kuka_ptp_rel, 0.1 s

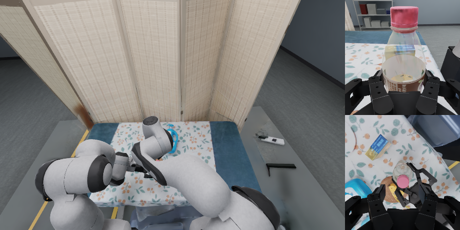R joints 5 -19 30 -134 11 117 119, 359 30 306, 0 1 -100, -71 71 1, 57. L joints -1 7 1 -152 -80 108 112, 359 36 152, -5 -94 -35, -100 5 1, 57. Camera -87 -68 1110, 71 0 -71, -3 -100 -3

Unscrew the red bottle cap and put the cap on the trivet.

R: PTP_REL {A1 0.00, A2 0.08, A3 0.17, A4 0.03, A5 -0.01, A6 0.07, A7 0.13}
R: GRIP(54.9)
L: GRIP(17.3)
